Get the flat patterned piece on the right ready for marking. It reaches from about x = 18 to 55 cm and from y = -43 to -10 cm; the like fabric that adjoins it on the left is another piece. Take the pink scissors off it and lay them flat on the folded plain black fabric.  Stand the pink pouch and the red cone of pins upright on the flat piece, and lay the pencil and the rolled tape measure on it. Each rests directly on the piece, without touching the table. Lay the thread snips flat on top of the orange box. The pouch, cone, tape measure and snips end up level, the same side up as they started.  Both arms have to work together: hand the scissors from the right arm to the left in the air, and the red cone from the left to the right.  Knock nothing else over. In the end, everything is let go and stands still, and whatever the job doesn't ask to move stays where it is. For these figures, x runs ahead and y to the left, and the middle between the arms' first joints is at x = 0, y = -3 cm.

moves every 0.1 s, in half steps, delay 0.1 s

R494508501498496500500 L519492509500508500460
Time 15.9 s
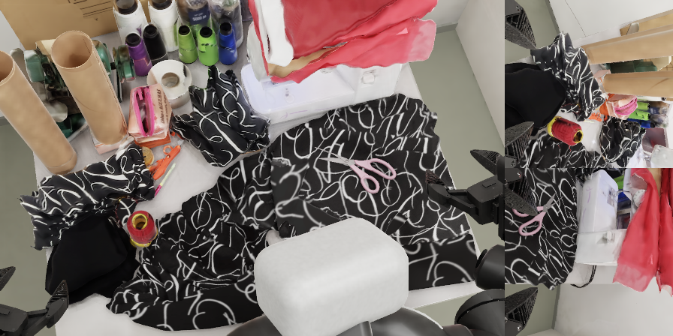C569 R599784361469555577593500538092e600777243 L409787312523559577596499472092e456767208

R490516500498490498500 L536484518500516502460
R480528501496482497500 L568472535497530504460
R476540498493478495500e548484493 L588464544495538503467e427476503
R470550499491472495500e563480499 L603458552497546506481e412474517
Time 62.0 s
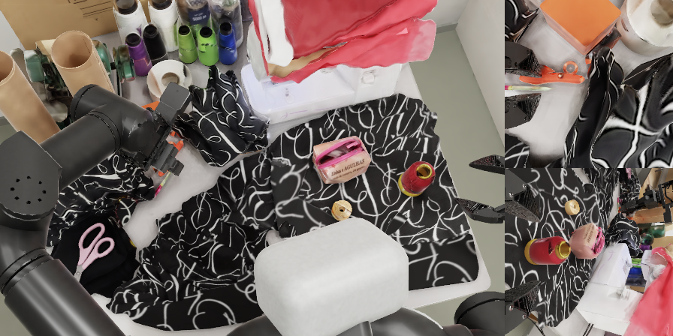C569 R609798353422546542548500588078e632762245 L461823375510598516585500448020e426707311

L501492494498500502500
L500482490495500503500
L496484483490500513500
L492494474483498522500
L494500471478500523500
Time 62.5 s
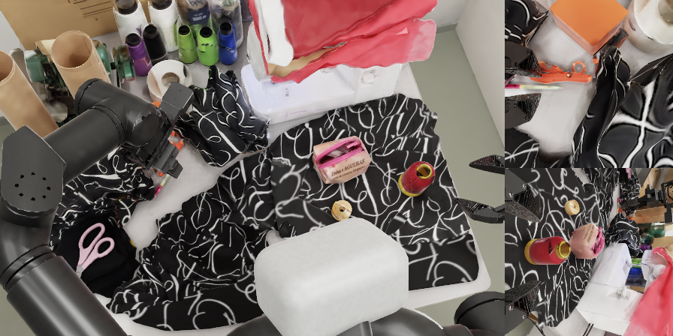C569 R609798353422546542548500588078e632762245 L460821370501600508585503448020e431705314

L490502474478500523500
L489510480485500516500
L492520487495500509500
L490524488
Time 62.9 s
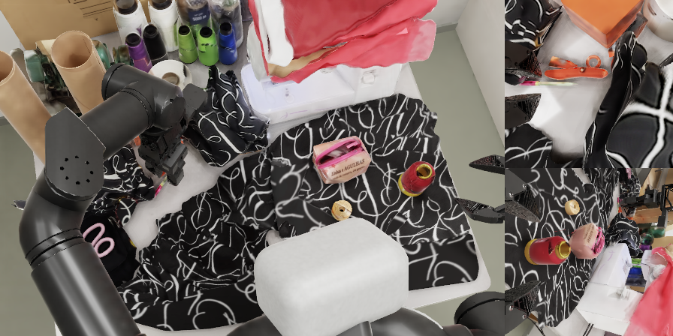C569 R609798353422546542548500588078e632762245 L458822366490600498585507447020e439706319

L495526493
L496522497
L498520498
L498514498498500500479
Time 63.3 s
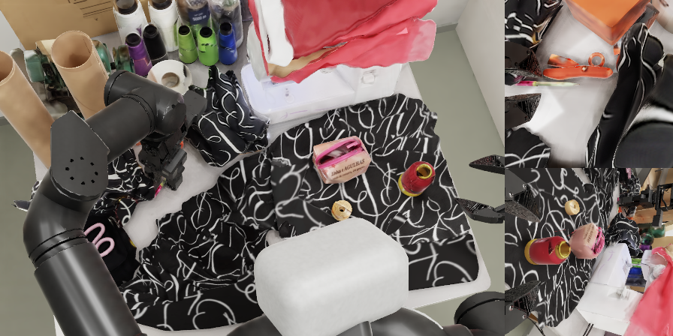C569 R609798353422546542548500588078e632762245 L458826366490599497585507448020e440709319

L499508496498500500479e498514498
L494508499500500502487e496514497
L492508499502498502494
L492508499502500502494
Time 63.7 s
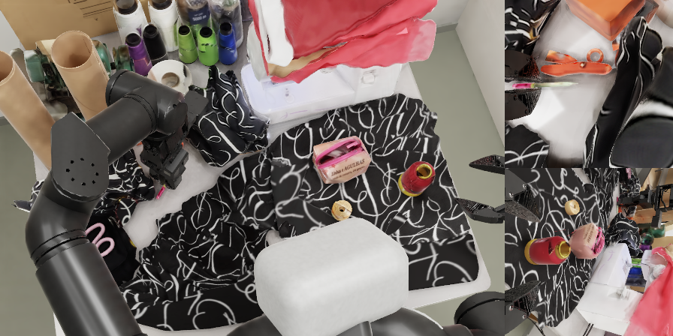C569 R609798353422546542548500588078e632762245 L458826365490599496585506448006e440710319

L492508499500500502494
L492506499
L492506499
L492508499
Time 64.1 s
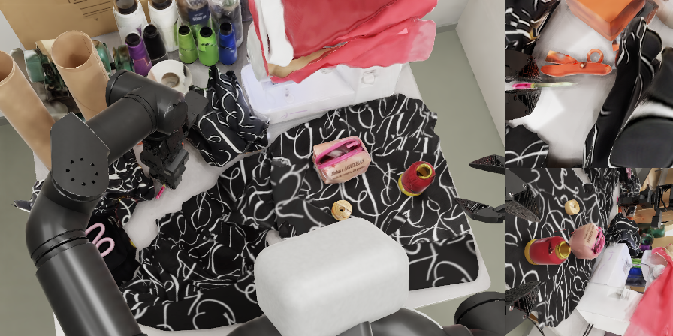C569 R609798353422546542548500588078e632762245 L458826365490599496585506448006e440710319

L492508499
L492506499
L492506499
L492508499
L492508499
L492506499
L499490494
L506472489
L519440479
L530416478500498498494
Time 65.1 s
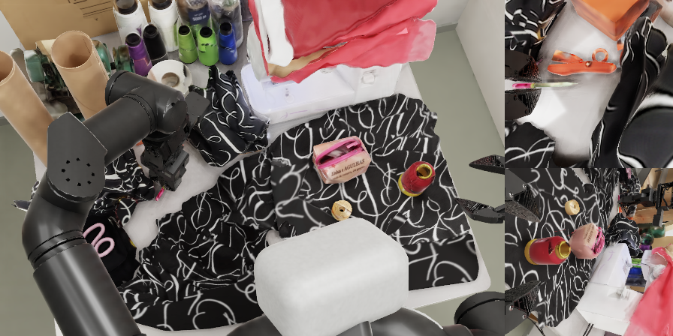C569 R609798353422546542548500588078e632762245 L459823363489599496585508448006e439708319

L563430461497494491494
L591456445496488487494
L603474433494488485494e483500491
L601480435494488487494e487506494
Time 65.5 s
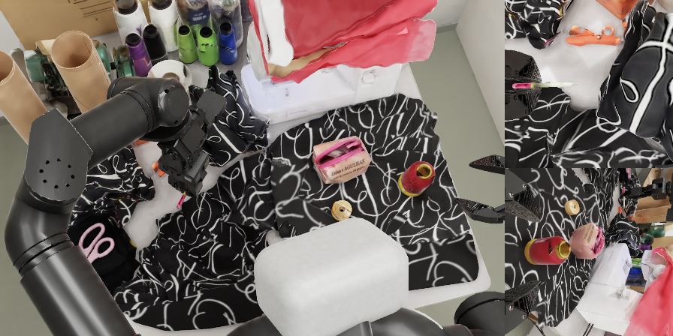C569 R609798353422546542548500588078e632762245 L473811354495600493588501453006e435702317

L611486436492488485494
L615488439492488485494
L614494441494488485494
L616496443494490485494
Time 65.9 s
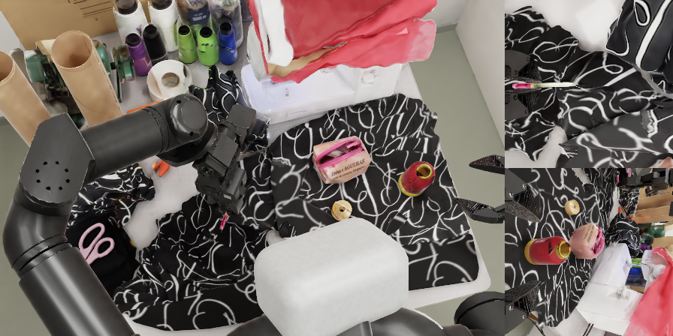C569 R609798353422546542548500588078e632762245 L496808342507599489592490463006e435703317

L618498443494490485494
L620498445495488483494e517546509
L619502447495488483494e519558507
L625504448493488483494
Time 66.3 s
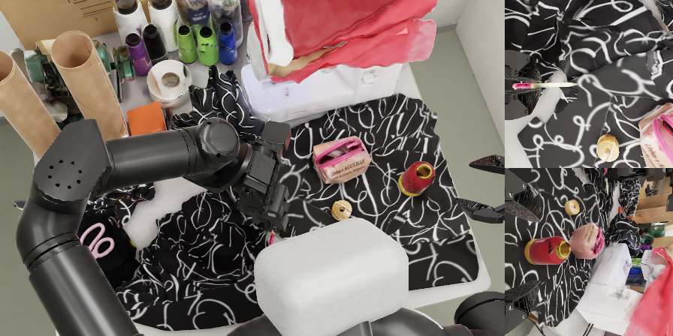C569 R609798353422546542548500588078e632762245 L522809331520597486594477474006e440710319

L626508457495488483494
L627514461494488485494e549572508
L617530465496490485494e553588500
L612542471496490485494
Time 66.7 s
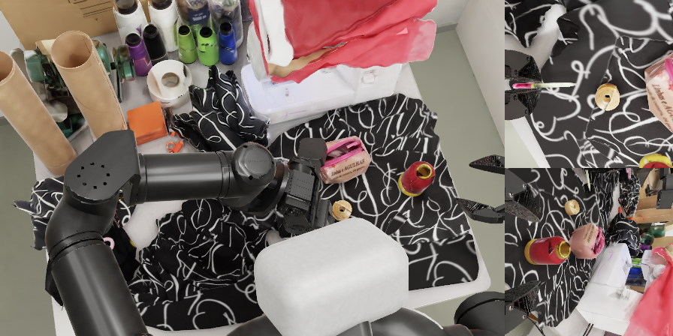C569 R609798353422546542548500588078e632762245 L547812324531594486593467482006e448722320

L564550481495494491494
L522552491e518554487
L498546502e504546484
L503530496
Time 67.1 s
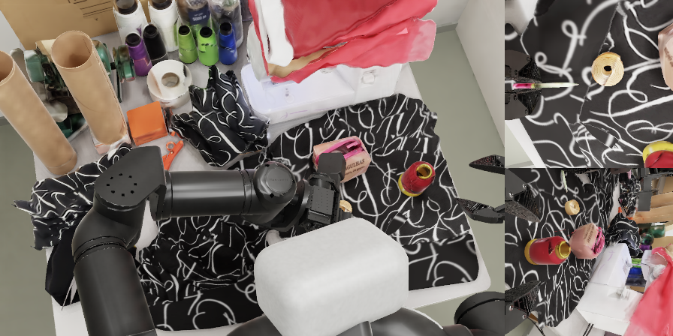C569 R609798353422546542548500588078e632762245 L554821322535593486592463485006e454732319

L502512500
hold
hold
hold
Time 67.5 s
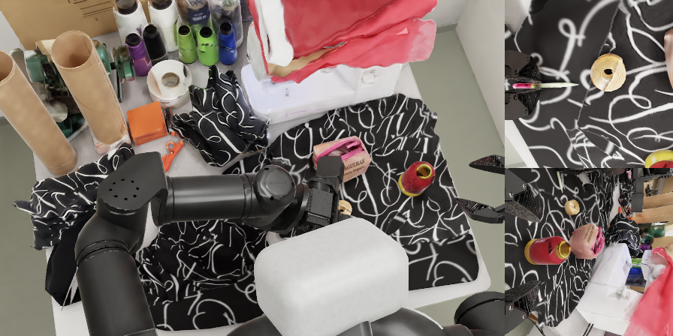C569 R609798353422546542548500588078e632762245 L555824322535592486592463486006e454735318

L500500500500500500514
L500498500500500500514
L495480503500500500511
L491462505500500500505
L472434510504500501514e460486494
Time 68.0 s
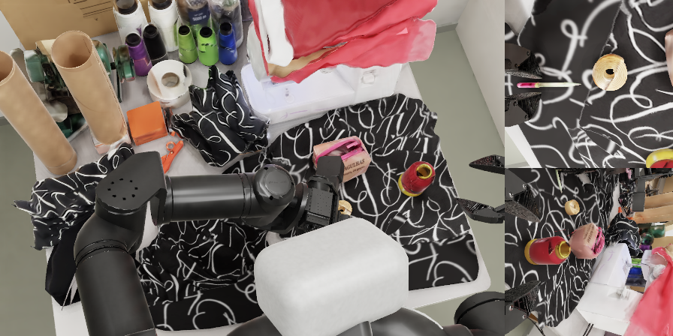C569 R609798353422546542548500588078e632762245 L554822321535592485592463485018e453734318

L454416511508502503513e445480490
L431416512512506504509
L415422511515510506500
L400438521517510509500
